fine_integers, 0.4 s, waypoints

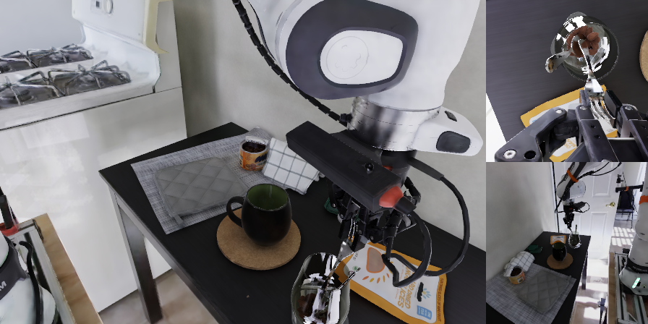R 439 -289 173, -2 2 -100, 21 98 2, 23. Camera 105 -432 511, 55 64 -54, 76 -65 1
43904,-28915,17337,-3293,-31018,-309,2276

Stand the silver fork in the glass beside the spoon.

44242,-28859,16801,-3455,-31060,-617,21
